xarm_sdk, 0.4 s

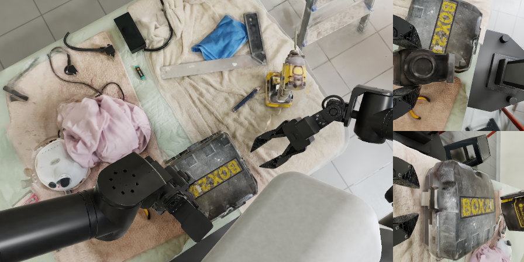R 209 -179 42, 2 82 -58, 100 -2 1, 43. L 231 68 177, -14 -6 -99, -22 97 -3, 57. Camera 196 35 1076, 16 -10 -98, -52 -86 0
right.set_servo_cartesian([208.5, -179.2, 41.6, 179.4, -54.8, 89.2])
right.set_gripper_position(397)
left.set_servo_cartesian([231.5, 67.8, 177.5, -178.4, -8.7, -167.3])
left.set_gripper_position(526)

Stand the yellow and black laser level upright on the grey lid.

right.set_servo_cartesian([208.5, -179.3, 41.4, 179.4, -54.8, 89.2])
right.set_gripper_position(405)
left.set_servo_cartesian([237.4, 11.8, 175.9, -180.2, -15.3, -176.0])
left.set_gripper_position(149)
